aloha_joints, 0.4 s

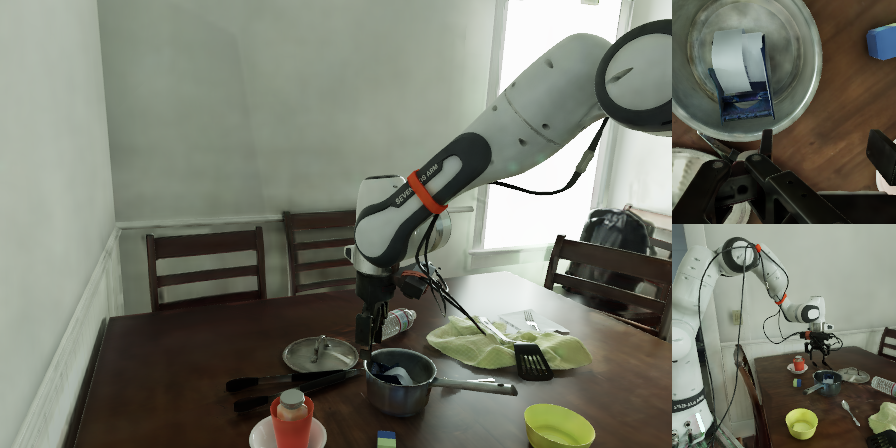R joints -18 25 7 -110 -3 137 -25, 618 -127 146, 2 -2 -100, -28 96 -2, 72. Camera 185 565 578, 60 -77 -22, -79 -62 3
[-0.306, 0.441, 0.115, -1.925, -0.059, 2.398, -0.434, 0.81]

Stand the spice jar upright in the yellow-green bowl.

[-0.222, 0.450, 0.124, -1.879, -0.044, 2.340, -0.243, 0.81]
